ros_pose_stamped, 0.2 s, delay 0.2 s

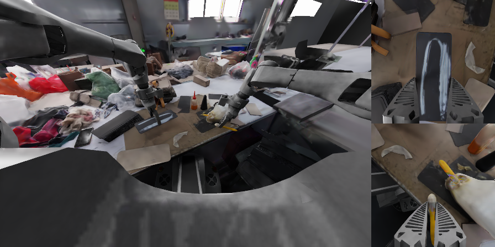R 273 -220 56, 8 23 -97, 93 -37 -1, 23. L 299 230 81, 2 -5 -100, -78 -63 2, 107. Base. Head 0 44. Camera -238 23 561, 72 0 -69, 0 -100 0
right_pose: {position: {x: 0.2734, y: -0.2198, z: 0.0562}, orientation: {x: -0.821, y: -0.558, z: -0.099, w: 0.070}}
right_gripper: {position: 0.0229}
left_pose: {position: {x: 0.2988, y: 0.2303, z: 0.0806}, orientation: {x: 0.903, y: -0.429, z: 0.021, w: 0.020}}
left_gripper: {position: 0.1073}
base: {forward: 0.0000, left: 0.0000, turn_left: 0.000}
head: {pan: 0.000, tilt: 0.767}

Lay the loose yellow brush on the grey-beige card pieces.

right_pose: {position: {x: 0.3165, y: -0.3230, z: 0.0567}, orientation: {x: -0.856, y: -0.503, z: -0.102, w: 0.063}}
right_gripper: {position: 0.0162}
left_pose: {position: {x: 0.2953, y: 0.3356, z: 0.0845}, orientation: {x: 0.928, y: -0.373, z: 0.018, w: 0.020}}
left_gripper: {position: 0.0995}
base: {forward: -0.0001, left: -0.0002, turn_left: 0.000}
head: {pan: 0.000, tilt: 0.766}
